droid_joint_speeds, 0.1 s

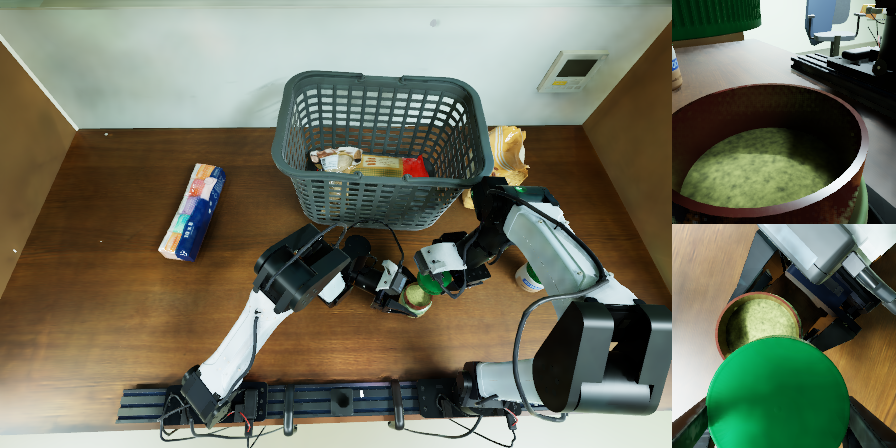R joints -3 86 62 -75 -21 -111, 226 -206 125, -11 37 -92, 95 31 1, 66. L joints -46 143 59 72 74 13, 196 -178 38, -48 -88 -5, -88 48 2, 63. Camera -18 27 802, 48 -2 -88, -2 -100 2

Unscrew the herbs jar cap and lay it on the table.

[-0.22, 0.10, 0.14, -0.05, 0.00, 0.01, 0.58, 0.00, 0.00, 0.00, 0.00, 0.00, 0.00, 0.62]
